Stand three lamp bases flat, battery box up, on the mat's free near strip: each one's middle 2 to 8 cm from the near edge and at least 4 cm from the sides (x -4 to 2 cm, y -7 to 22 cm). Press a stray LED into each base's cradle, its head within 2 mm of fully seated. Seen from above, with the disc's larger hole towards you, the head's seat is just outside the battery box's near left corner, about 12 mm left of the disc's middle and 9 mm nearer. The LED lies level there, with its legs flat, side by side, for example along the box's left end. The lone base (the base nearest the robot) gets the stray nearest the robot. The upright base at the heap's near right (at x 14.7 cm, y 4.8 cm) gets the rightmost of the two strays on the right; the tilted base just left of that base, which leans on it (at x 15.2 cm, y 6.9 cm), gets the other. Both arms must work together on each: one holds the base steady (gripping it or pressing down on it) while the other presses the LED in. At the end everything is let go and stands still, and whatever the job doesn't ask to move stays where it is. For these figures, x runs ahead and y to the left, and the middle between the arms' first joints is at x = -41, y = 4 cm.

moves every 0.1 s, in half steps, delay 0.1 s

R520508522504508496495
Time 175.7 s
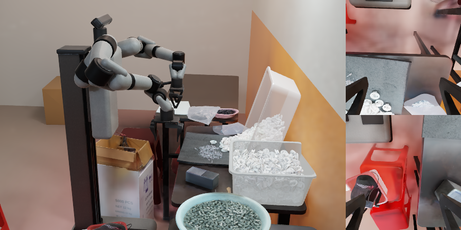C519 R489668646499600501599501488089e433582597 L501659738497600501508499600089e449596803

R534518541505520493495
R540524556509522491492
R516524543508514497492
R518524538506514497492e536536516
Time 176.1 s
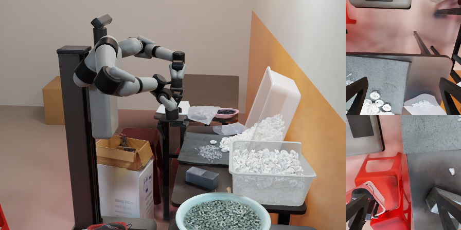C519 R498670654507600504597494478080e440590598 L501659738497600501508499600089e449596803

R532524541508520495492e542546522
R544522554509522493492
R528512539506514495492
R512526539508514499492
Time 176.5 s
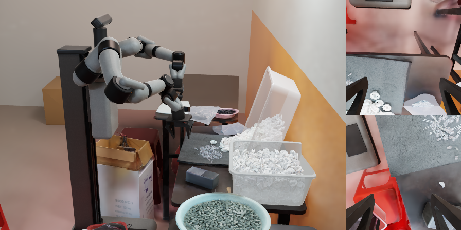C519 R506672662514599508593490465066e448600603 L501659738497600501508499600089e449596803

R525526544508518497492
R538528554512522495492e530576541
R516524543510514499492e521544530
R520522538508514499492
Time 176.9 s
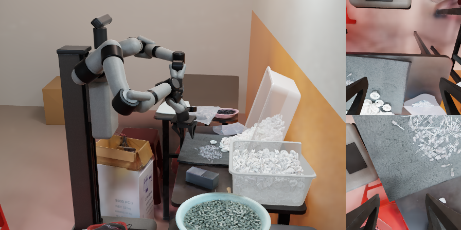C519 R513676671519597513588489454053e453613609 L501659738497600501508499600089e449596803

R535522543508518495495
R536528557512520497500
R515524543510512501500
R520522536510514499500
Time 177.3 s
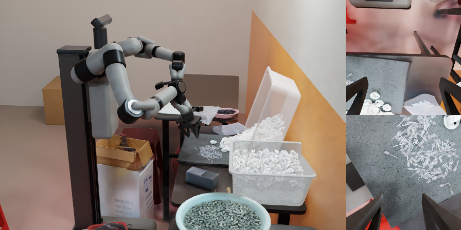C519 R520679680524595517581489443046e456625618 L501659738497600501508499600089e449596803

R534522541510518495500
R540526554512522495500e510552561
R515524543508512501500e508528539
R522520540512512499500
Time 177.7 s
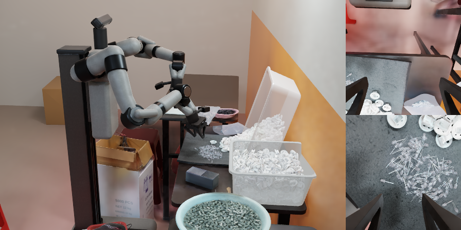C519 R527682688530593519573490433046e457634627 L501659738497600501508499600089e449596803

R537518546514516495500
R540526556516520496500
R517522545510512499500
R522518536510512497500
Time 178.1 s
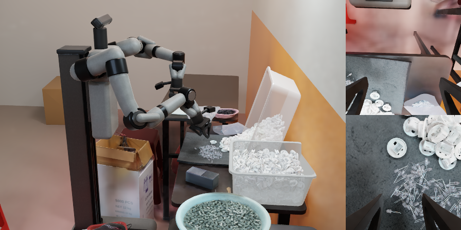C519 R535685697536590524565494424046e458640637 L501659738497600501508499600089e449596803

R528518535510512497500
R524520536510512499500
R517516532508510499500
R514512521506508499500
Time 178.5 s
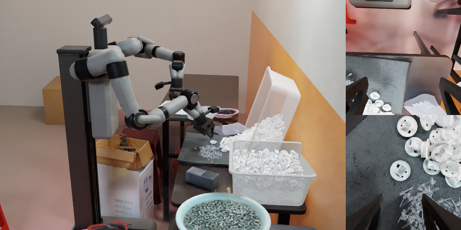C519 R541687704540588527559497419046e459643645 L501659738497600501508499600089e449596803

R509518513
R507520507502502500500
R505518506e494510517
R501512506e493510515
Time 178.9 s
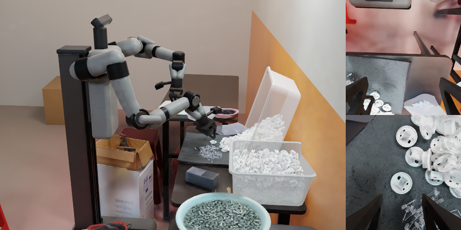C519 R544689706543586527556498417046e459644649 L501659738497600501508499600089e449596803

R493514509
R492518505
R494520505
R497518506
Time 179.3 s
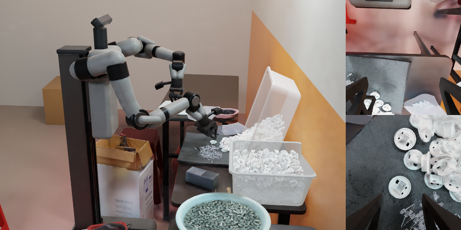C519 R545691706543586527556498417046e459645651 L501659738497600501508499600089e449596803

R499514506
R496512504
R494508503
R494506503
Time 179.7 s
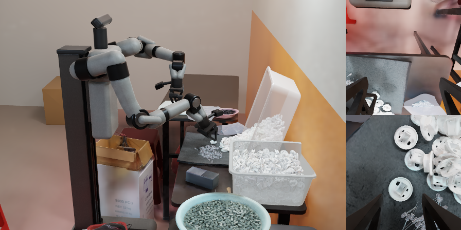C519 R545693707542587527556499417046e459645651 L501659738497600501508499600089e449596803

R494506503
R494506503
R494506503
R494504503
R496504500
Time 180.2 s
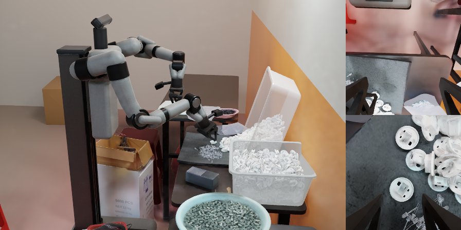C519 R545693707542587527556499417046e459645651 L501659738497600501508499600089e449596803

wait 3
R502508502
R507514505
R507518505
R507510507
R507504507
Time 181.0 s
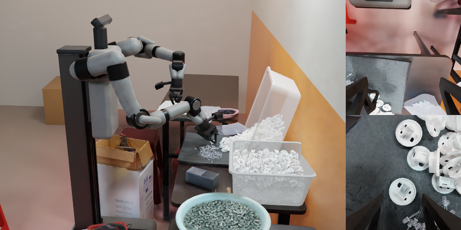C519 R545697708541587527556500417046e459645652 L501659738497600501508499600089e449596803

R509504505
R509504505
R507506505
R506502503
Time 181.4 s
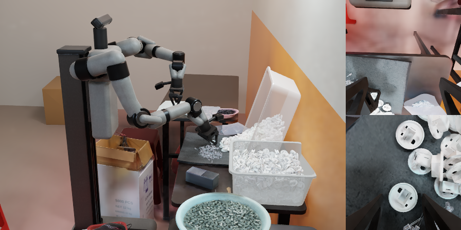C519 R546698708541587527556500417046e460644653 L501659738497600501508499600089e449596803

R504498502500502500495
R502496502500502500495e497504508
R502498500500500500492
R500498500502500500492
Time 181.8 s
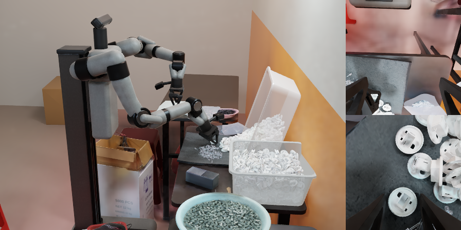C519 R547698709542587527556499417040e460644654 L501659738497600501508499600089e449596803

R498502498500502502492
R500500500500502500492
R500502496500500500492
R500502498500500500492
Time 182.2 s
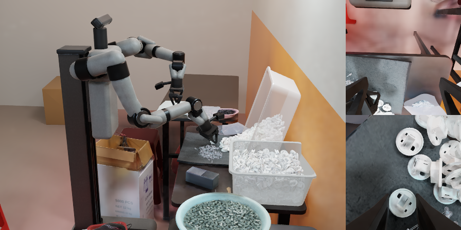C519 R548698709542586528556499417031e460644654 L501659738497600501508499600089e449596803

R500500500500500500495
R500500500500500500495
R498502500500500500506
hold
